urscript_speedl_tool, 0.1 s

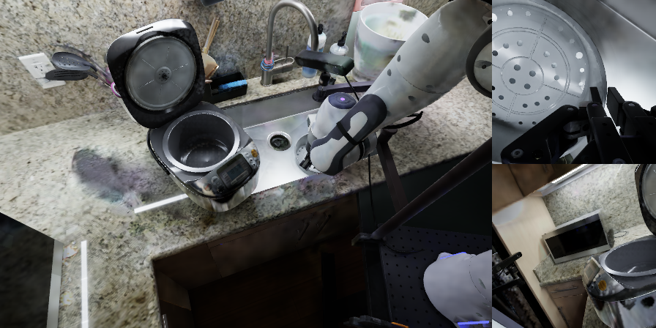R 227 806 509, -5 100 5, -65 0 -76, 10. Camera 876, 0 84 54, 100 0 0

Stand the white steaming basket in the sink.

speedl(in_tool([0.000, 0.000, 0.000, 0.00, 0.00, 0.00]), a=5)
rq_move(254)
